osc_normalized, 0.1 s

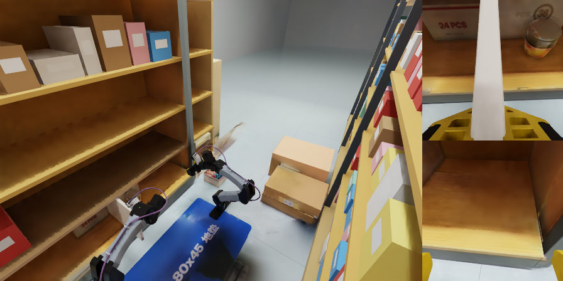R 246 -386 163, 90 13 -42, 14 -99 0, 93. L 198 115 204, 84 1 -54, 0 -100 -1, 11. Camera -503 427 1073, 49 -69 -53, -82 -58 0

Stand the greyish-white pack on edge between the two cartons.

[0.000, 0.000, 0.000, 0.000, 0.000, 0.000, -0.99, 0.034, -0.008, 0.003, 0.000, 0.000, 0.000, 1.00]
